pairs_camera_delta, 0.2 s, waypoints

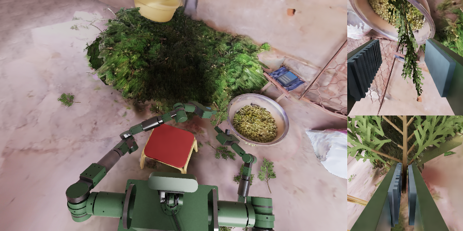R 296 90 1367, -47 -57 67, 76 12 64, 7. L 242 -30 1272, 77 6 63, -54 -45 71, 45. Camera 1405, 2 -55 -84

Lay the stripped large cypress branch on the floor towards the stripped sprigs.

R: position x=+19 y=+9 z=-7 rotation rx=+1.9 ry=-2.3 rz=-7.3 grip=-7 | L: position x=-33 y=-5 z=-27 rotation rx=+0.0 ry=-0.6 rz=-0.3 grip=+1
